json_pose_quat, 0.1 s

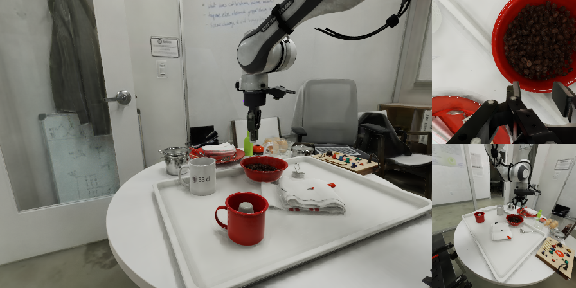R 742 4 145, 1 -3 -100, -65 76 -3, 38. Camera 134 490 327, 85 -46 -26, -48 -88 -2
{"arm": {"position": [0.742, 0.004, 0.145], "rotation": [0.002, 0.347, -0.938, 0.017], "gripper": 0.038}}

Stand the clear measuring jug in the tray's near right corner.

{"arm": {"position": [0.758, -0.032, 0.143], "rotation": [-0.011, 0.370, -0.929, 0.021]}}
